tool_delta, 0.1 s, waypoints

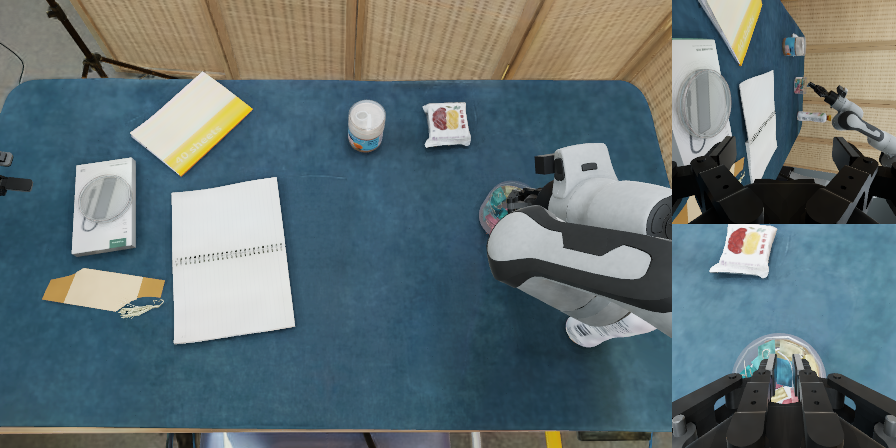R 324 727 344, -8 85 52, 99 0 16, 14. L -525 666 357, 97 26 0, 26 -97 0, 85. Camera 824, -1 93 37, 100 1 0

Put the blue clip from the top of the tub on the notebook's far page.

R500499503501500499486 L499501500500500500499
